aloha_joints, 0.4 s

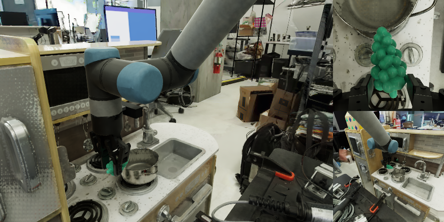R joints -182 -47 97 -139 -90 85, 646 115 130, -1 0 -100, -100 -6 1, 41. Camera 213 393 478, 61 -70 -36, -75 -66 2
[-3.172, -0.822, 1.687, -2.433, -1.573, 1.482, 0.48]

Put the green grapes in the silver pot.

[-3.316, -0.805, 1.658, -2.424, -1.572, 1.147, 0.01]
